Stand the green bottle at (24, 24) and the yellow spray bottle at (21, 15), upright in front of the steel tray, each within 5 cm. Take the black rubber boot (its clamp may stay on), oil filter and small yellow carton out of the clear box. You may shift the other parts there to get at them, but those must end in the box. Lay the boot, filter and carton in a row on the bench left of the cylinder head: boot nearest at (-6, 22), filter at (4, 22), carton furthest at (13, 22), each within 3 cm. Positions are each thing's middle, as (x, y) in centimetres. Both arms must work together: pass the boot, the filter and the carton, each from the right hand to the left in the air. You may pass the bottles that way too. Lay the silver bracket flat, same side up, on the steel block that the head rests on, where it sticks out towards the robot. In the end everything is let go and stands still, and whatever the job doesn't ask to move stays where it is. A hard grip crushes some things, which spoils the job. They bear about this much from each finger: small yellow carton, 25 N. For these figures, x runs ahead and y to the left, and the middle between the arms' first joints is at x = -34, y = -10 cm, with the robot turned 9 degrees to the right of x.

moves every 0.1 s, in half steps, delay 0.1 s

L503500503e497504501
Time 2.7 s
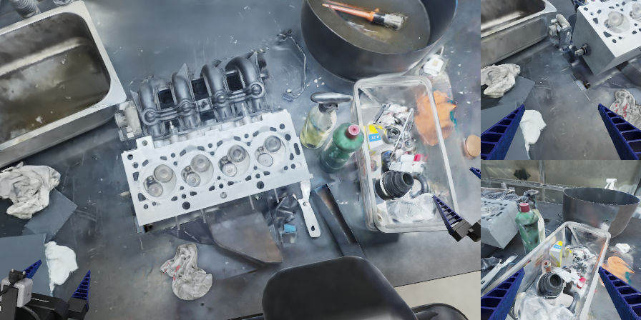C572 R611706303446526580582497557104e633662185 L411711261517558580598499480103e433671149

L514502515502502494500e492516506
L532504532505506491500e482532515
L548506546508510488500e475544523
L563502557509514486500e468554532
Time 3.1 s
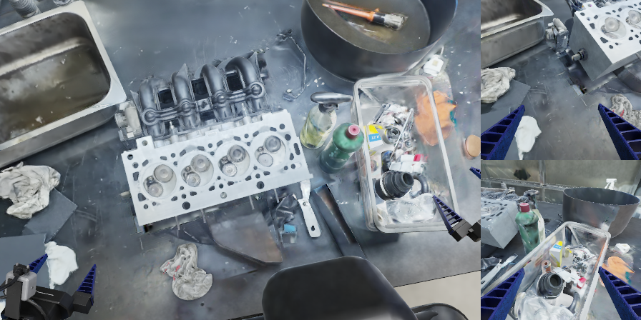C572 R611706303446526580582497557104e633662185 L415712265521555581597495478103e431675151

L575498565510516484500e462562544
L588492572510520484500e461566554
L598484573511522485500e457564566
L604474573511524487500e459558573
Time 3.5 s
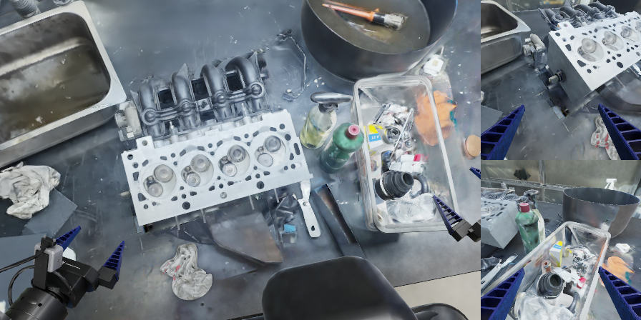C572 R611706303446526580582497557104e633662185 L433711281538545581592485464103e423689163

L608468568510524489500e460552582
L607464559511524493500e465544585
L604462550509524497500e469536587
L598460541509524499500e471526585
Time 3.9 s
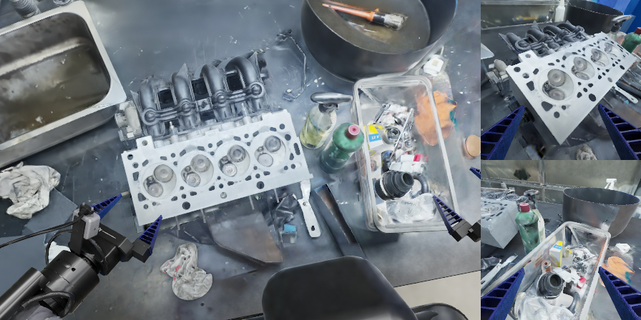C572 R611706303446526580582497557104e633662185 L452705292552538577586482451103e416697177

L588462532508520501500e478516579
L576466524508516501500e483510568
L564472515506514502500e487504557
L546480509504510501500e490500543
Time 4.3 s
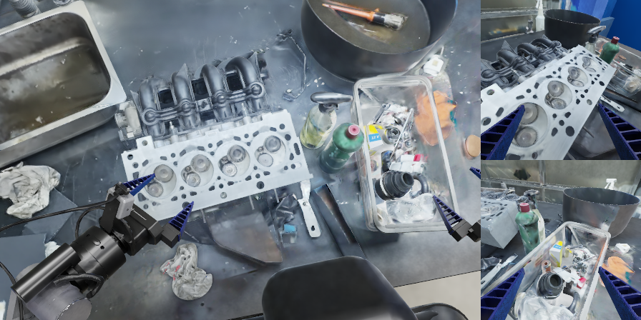C572 R611706303446526580582497557104e633662185 L469697298561534572579485440103e412701191

L528488505503508503500e494500525
L512496502e498500512
hold
hold
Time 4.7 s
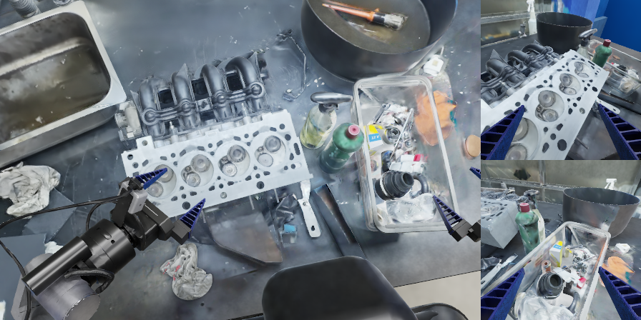C572 R611706303446526580582497557104e633662185 L474695299564533570576487436103e410701197

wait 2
L501500503499500497500e501502503
L504500508497500495500e503508511
L509500518496498492500e504516525
L516500527495498490500e508522540
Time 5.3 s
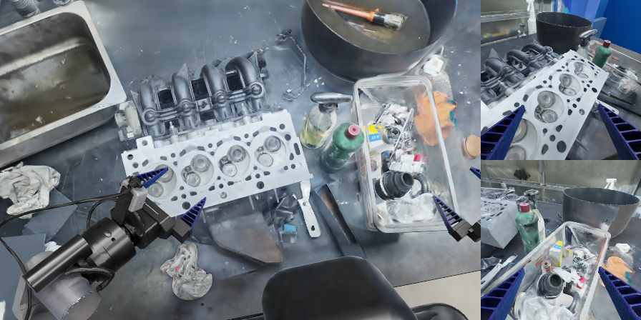C572 R611706303446526580582497557104e633662185 L474695301564533569576484437103e411703201

L525500532494502487500e511526554
L535500539490504486500e515526568
L549500544488504485500e519522582
L565500545487506487500e524520590
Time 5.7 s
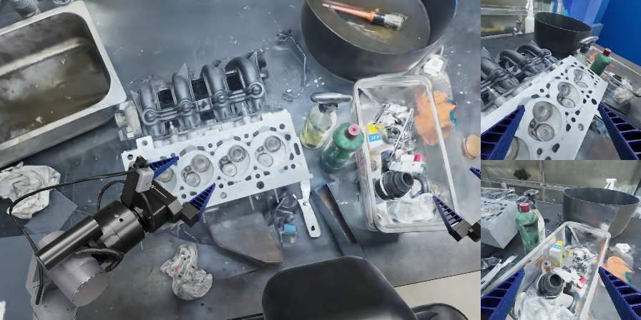C572 R611706303446526580582497557104e633662185 L481696309568531566573472438103e414707213

L580502546485510489500e530512601
L593500544484512492500e535502609
L603502539482512498500e545494612
L614502532482512502500e550482614
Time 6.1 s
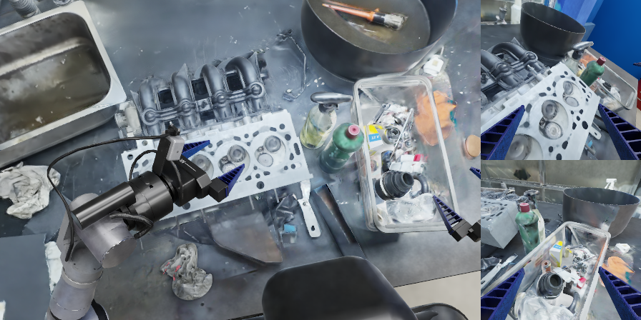C572 R611706303446526580582497557104e633662185 L497697317573534559568461438103e420709231

L620504526484512509500e555470611
L621506517487512515500e562460605
L617508510489512520500e566452598
L608510507492508525500e568444588
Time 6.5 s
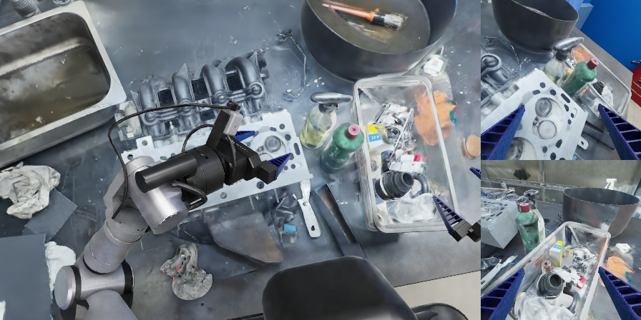C572 R611706303446526580582497557104e633662185 L520698322574546549566459437103e432702253

L596510503496504526500e568438575
L584512501499502527500e566438562
L571512503501500528500e563440551
L556508502506498525500e558444541
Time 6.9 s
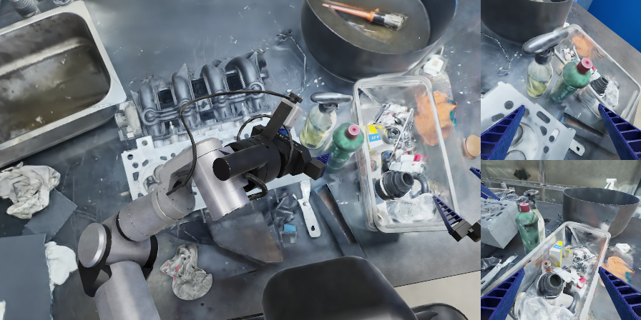C572 R611706303446526580582497557104e633662185 L539700323565561546572470437103e445691268

L543506504508498522500e547452529
L533506503506498519500e540460520
L521504505506496515500e531470515
L512502502504498508500e518482508
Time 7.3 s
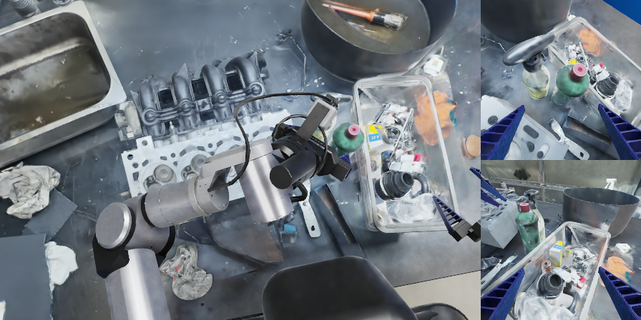C572 R611706303446526580582497557104e633662185 L547702324554567550577484438103e455681274

L504500499e506494502
hold
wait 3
L512510502497498501500e511494504
L540532505494494506500e537476510
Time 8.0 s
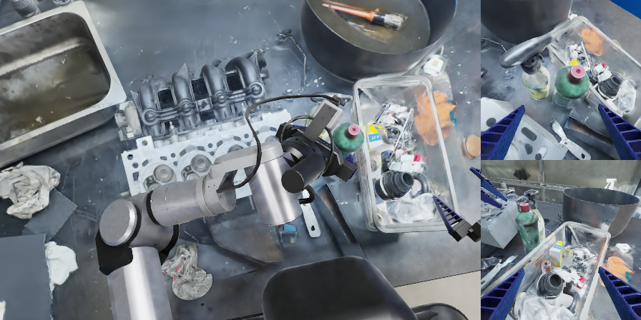C572 R611706303446526580582497557104e633662185 L549702324552569551578486439103e460678275

L566558510492488510500e567458514
L566574522497482516500e585446512
L547574537504478520500e587442504
L525552546511478518500e577450498
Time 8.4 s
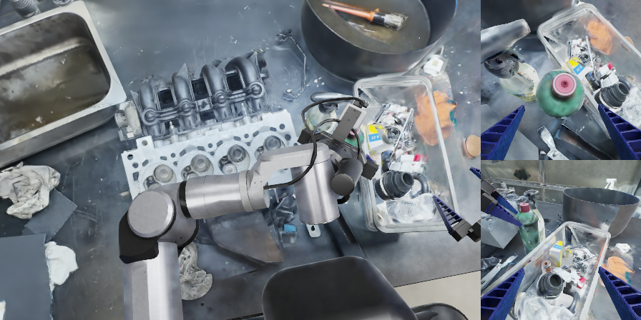C572 R611706303446526580582497557104e633662185 L561714327541574553585490448103e470671277

L510528539511486512500e548468495
L502510520507494504500e518486498
L498502506
hold
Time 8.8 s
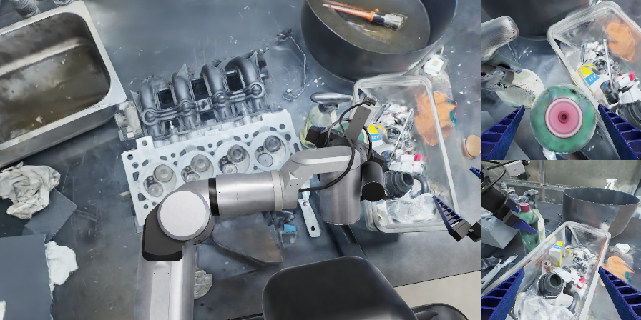C572 R611706303446526580582497557104e633662185 L563719333531573561590499456103e479665276

hold
hold
hold
L501500503500500500460
Re500500500 L501500503500500500460e502508501
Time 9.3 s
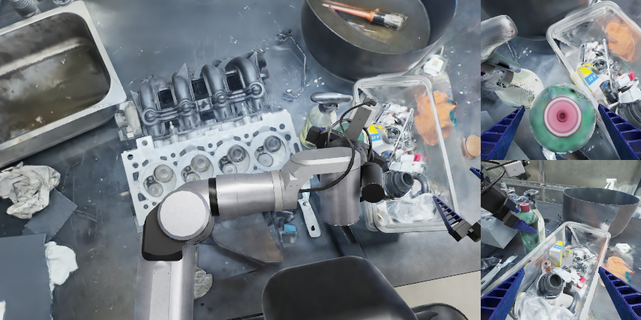C572 R611706303446526580582497557104e633662185 L563719333531573561590499455097e479665276

L504502501500500500464
L504504499498500499483
L504504499498500499484
L503504499498500499484
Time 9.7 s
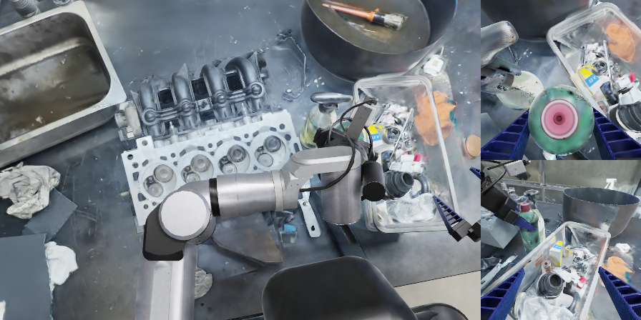C572 R611706303446526580582497557104e633662185 L563719333531573561590499455071e480666276

L503504499
L503504499
L501504496
L501504496
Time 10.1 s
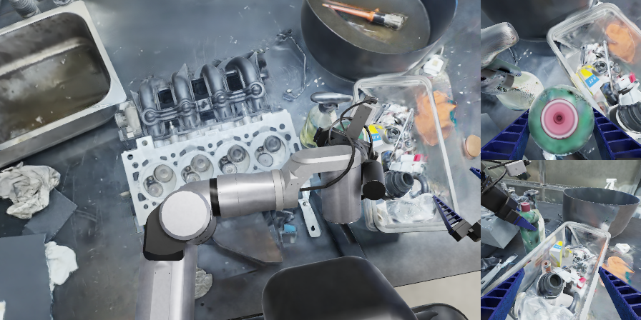C572 R611706303446526580582497557104e633662185 L563719334531573561590499455071e479665276

L501504496
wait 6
L497490497e494496500
L487452496497506495490e474486502
L471400499499510491490e446472503
L455350502503514486490e426460500
L448324487508520484490e416454493
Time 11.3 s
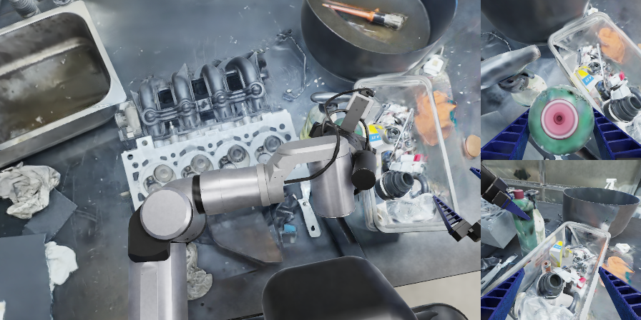C572 R611706303446526580582497557104e633662185 L559707332537573557587494450071e472662276

L437314479516522484490e411454487
L437330468520522490490e420458482
L445364469519516494490e439468482
L465412478514510496490e463480485
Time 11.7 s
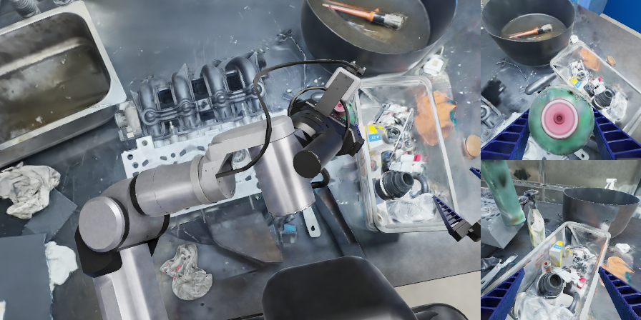C572 R611706303446526580582497557104e633662185 L547673327552564556577493437071e457655274

L484460490507504498490e483490494
L494488498
L497494501
L497492503
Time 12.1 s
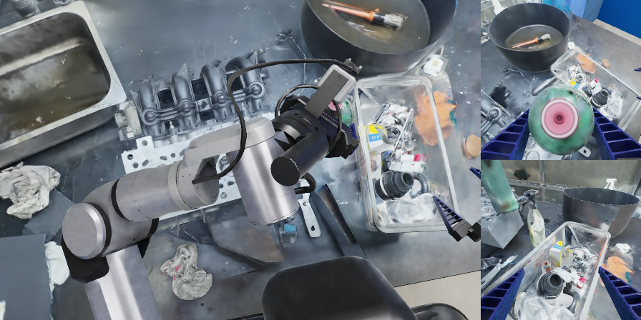C572 R611706303446526580582497557104e633662185 L544666325555562557575494434071e453652273

L497492503
L497492503
L499494502
L499496502
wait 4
L485496508e490504499
L447486526503496499490e470514494
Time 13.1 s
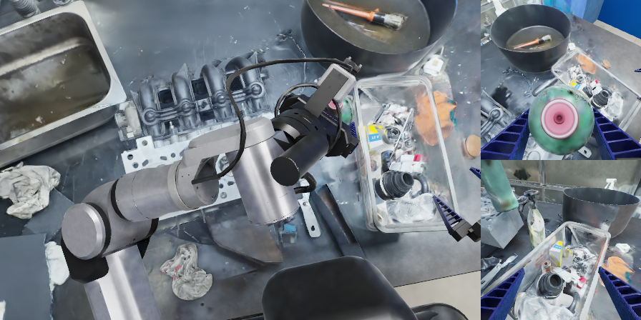C572 R611706303446526580582497557104e633662185 L544665325555561558575495434071e451653272

L391478548503490497490e445526488
L338474562503486499490e424536476
L294476562502482501490e411540464
L265484548503480503490e405542451
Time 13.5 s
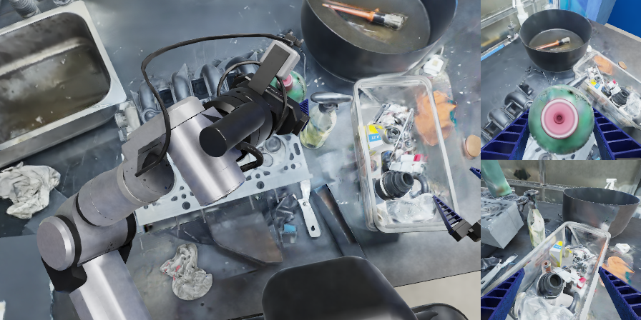C572 R611706303446526580582497557104e633662185 L511659337549559564580498441071e438658267

L251496526504478506490e406542441
L257506501503480509490e413536433
L279508481502484513490e426526431
L315508467500486513490e443518439
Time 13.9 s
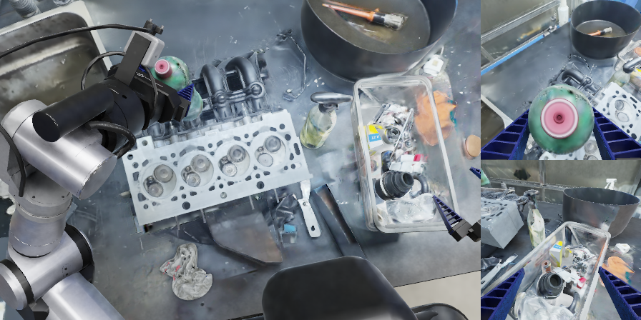C572 R611706303446526580582497557104e633662185 L467659339536560571587506451071e422664257

L362506464501490511490e458512450
L420504473500494506490e475508468
L472504489e492504487
L498504499
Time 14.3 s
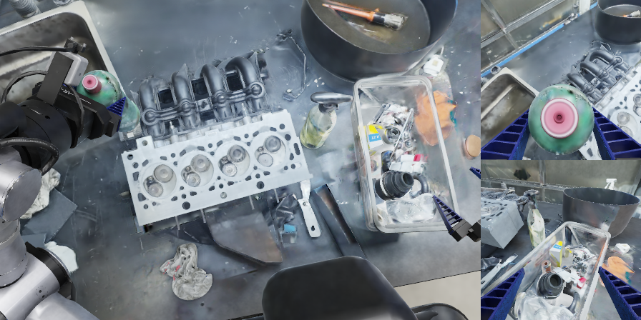C572 R611706303446526580582497557104e633662185 L442659333527562574589513457071e414666248

hold
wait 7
L491510503e499508497
L463532511497498497490e497524497
L423566521496496494490e496546492
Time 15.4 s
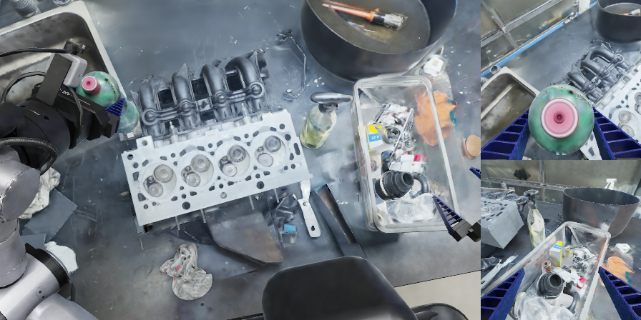C572 R611706303446526580582497557104e633662185 L439662334527562573589512456071e414670247

L390604520492492493490e494564485
L369640507485488493490e495574477
L363666488484488492490e496578469
L366678466484488492490e498576463
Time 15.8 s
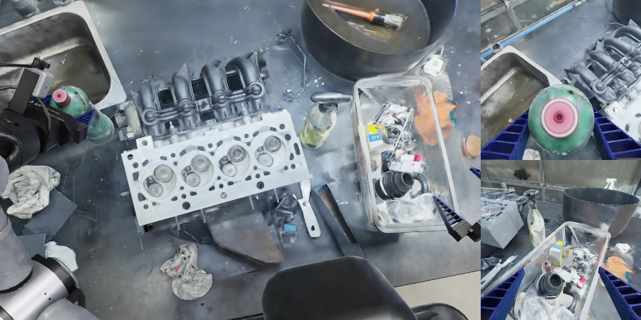C572 R611706303446526580582497557104e633662185 L417684336526566570591508460071e413680244

L382672448481488494490e500566462
L412638447485490495490e501548466
L449586462491494495490e501530477
L480534483e501512492
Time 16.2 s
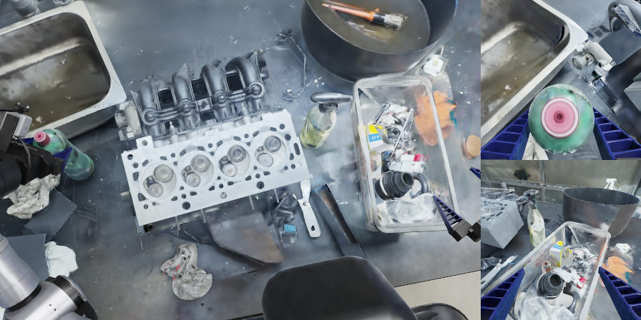C572 R611706303446526580582497557104e633662185 L395718326524573564594500465071e413693237

L495504496
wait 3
L500502500
L500504500
L500506500
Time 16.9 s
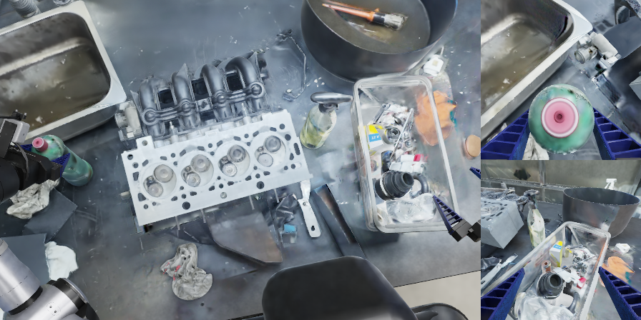C572 R611706303446526580582497557104e633662185 L395719326524573564594499466071e413694236

L500504500500500500532
L500502500500500500532e488492485
L500502500500500500523e488490485
L496508494497500501505
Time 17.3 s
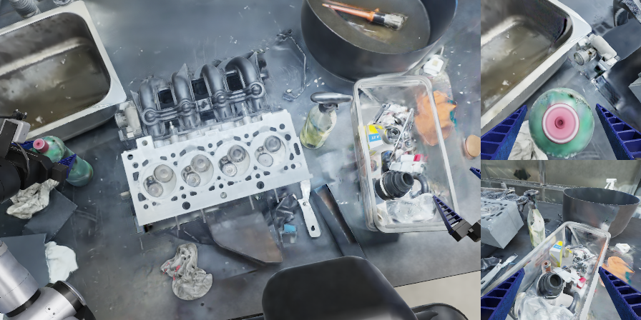C572 R611706303446526580582497557104e633662185 L395718327524572565594499466099e412694235

L501506498
hold
hold
hold
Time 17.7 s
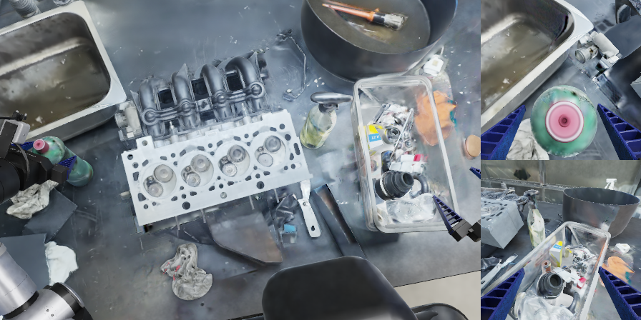C572 R611706303446526580582497557104e633662185 L395719326524573564594499466101e412693235

L511468518509500492500e503494511
L527408551529504478500e510484533
L533392560534506475500e512480540
L517442531517504487500e508488522
L504486508
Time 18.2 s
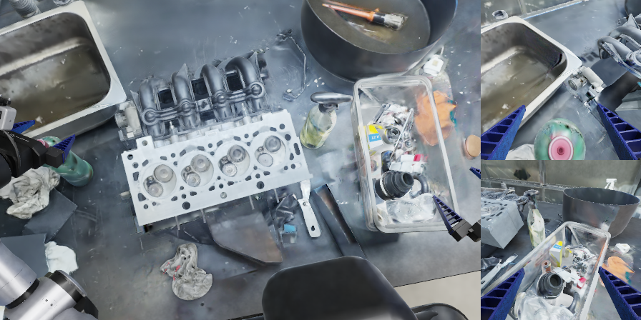C572 R611706303446526580582497557104e633662185 L399705334534559573593494463101e413691239

hold
hold
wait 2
L515500507503502499500e503504503
L557498530503512497500e511506516
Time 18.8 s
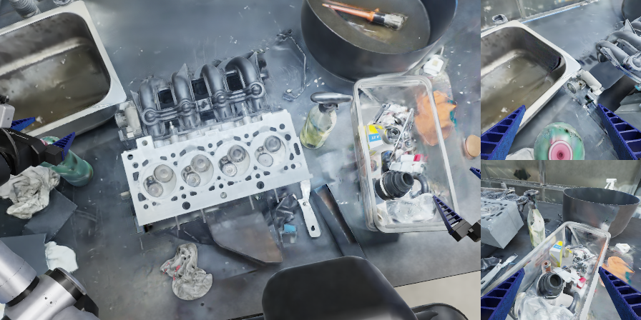C572 R611706303446526580582497557104e633662185 L400704335535558574592493462101e414690241

L616496558504524495500e523502537
L671488574506534494500e538500555
L717482577508542494500e550498565
L752474566508550494500e559490570
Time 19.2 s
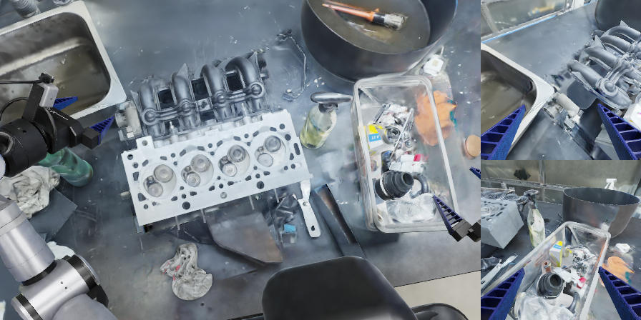C572 R611706303446526580582497557104e633662185 L433701349554552566581491441101e421690251

L773470543506552496500e566482573
L773472516503552497500e572478568
L761478490504550499500e573474560
L732484470502546501500e569474551
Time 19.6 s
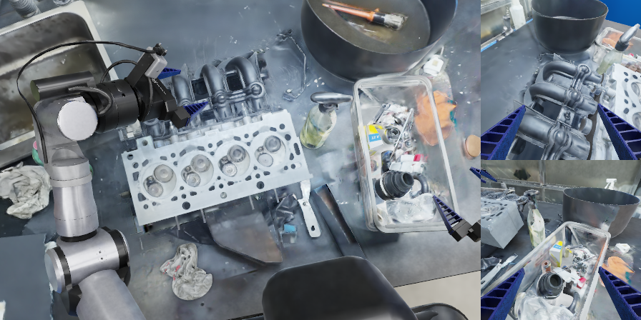C572 R611706303446526580582497557104e633662185 L483696354574548546557491418101e433687263

L691492459501538504500e561476539
L641496463501528504500e547480529
L582500475499516502500e528488516
L530502491e511496506
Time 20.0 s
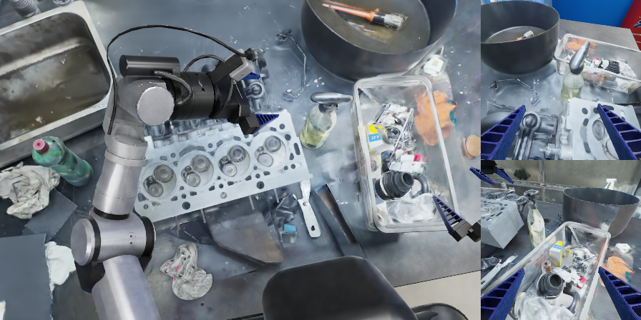C572 R611706303446526580582497557104e633662185 L518694346583549527535492407101e444683270

L504502499
hold
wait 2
L546520507502504501500e527500509
L638568517503510503500e584500526
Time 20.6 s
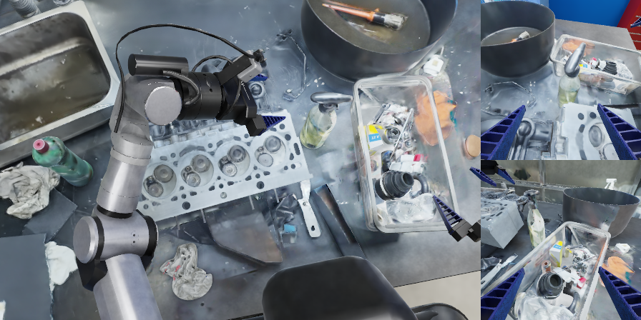C572 R611706303446526580582497557104e633662185 L522695346583549526534492406101e448682271

L700608514507516511500e631496531
L657596504510512514500e609494520
L565544503506504508500e547496505
L507510504
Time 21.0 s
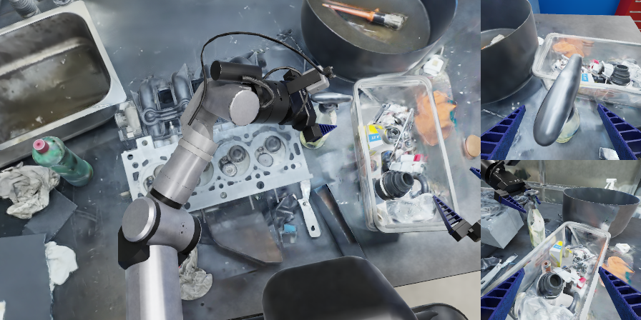C572 R611706303446526580582497557104e633662185 L553711348582553521526499403101e466682275

L497498503
hold
hold
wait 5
L501502498500500500460
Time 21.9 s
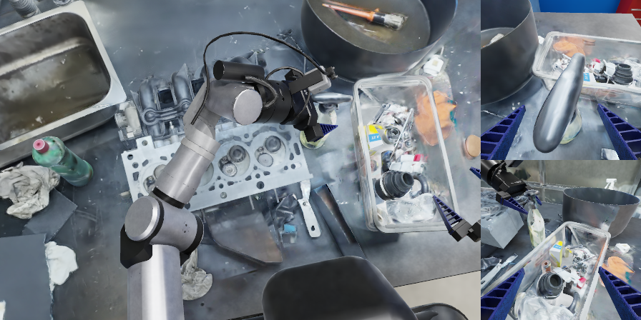C572 R611706303446526580582497557104e633662185 L553712349582553522526499403101e467681276

L503502499500500500460
L500504500500498500460
L500504500500498500460
L498504499500500500464
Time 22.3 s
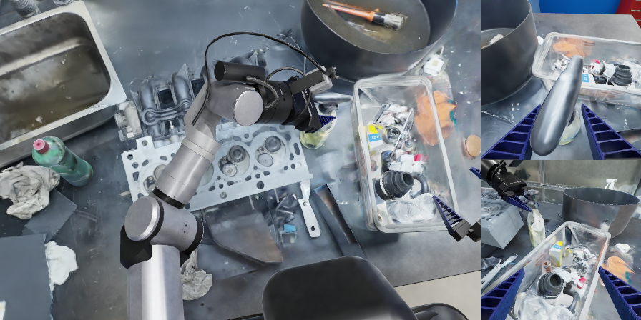C572 R611706303446526580582497557104e633662185 L554711348582553522526499403049e467682276

L497504501500500500479
L497504503500500500485
L497502501500500500485
L497502501499500502485
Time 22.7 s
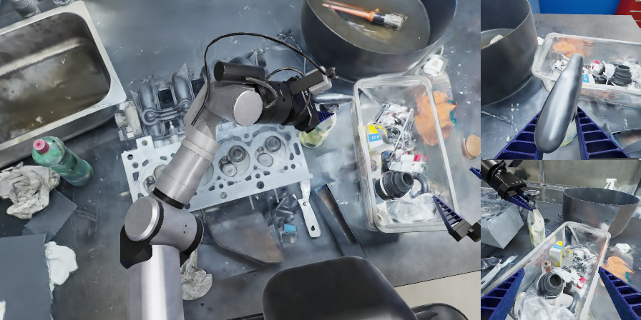C572 R611706303446526580582497557104e633662185 L554712348582552522526499403036e467682275

hold
hold
hold
hold
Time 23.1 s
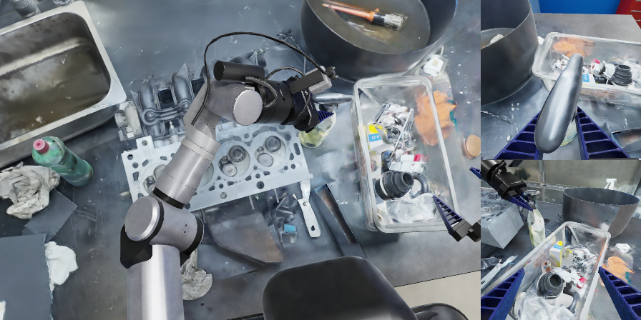C572 R611706303446526580582497557104e633662185 L553712349582553522526499403036e467681276

L497476503501498498490e496494501
L485406508502496494490e488474504
L469316511506492487490e481448506
L460246508513488481490e477430505
L448244493513486479490e476428502
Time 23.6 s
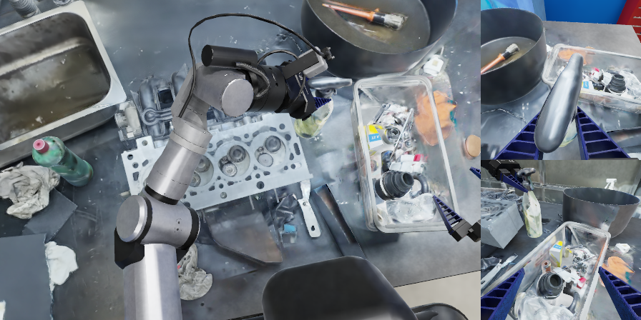C572 R611706303446526580582497557104e633662185 L546684350582549528532499405036e464674276

L443280481511486480490e479438499
L460350480509492486490e488456498
L487428487504498493490e496478499
L502476494
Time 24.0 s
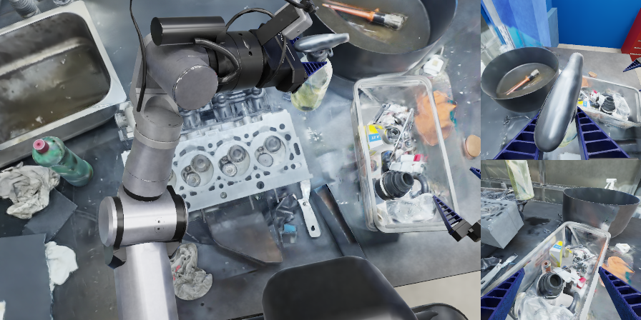C572 R611706303446526580582497557104e633662185 L537656348584542536539501408036e461665276

L503486497
L503484497
L503484497
L503486497
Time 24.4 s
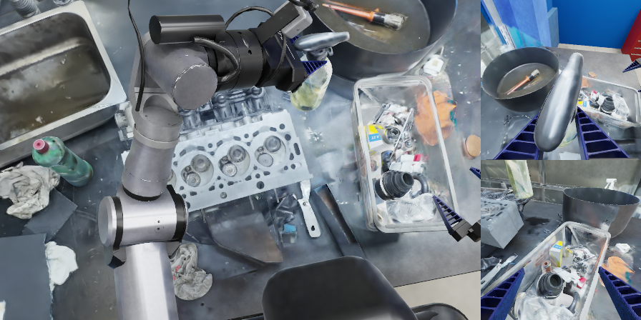C572 R611706303446526580582497557104e633662185 L537655348583542536539500408036e461664276

L503492499
L502494501
hold
hold
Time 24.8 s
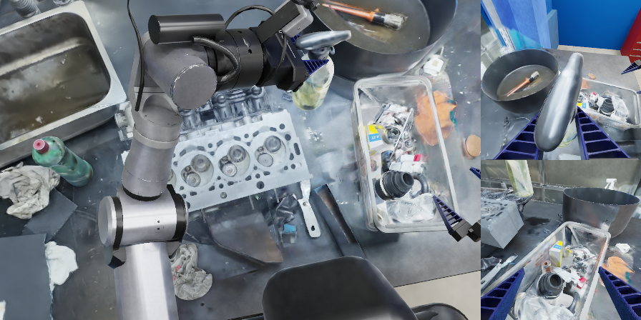C572 R611706303446526580582497557104e633662185 L538654348584541536539500408036e461664276

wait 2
L480498504501498498490e488506498
L424494513498490493490e458516492
L348492521497478491490e419528483
L282496515495468490490e387538466
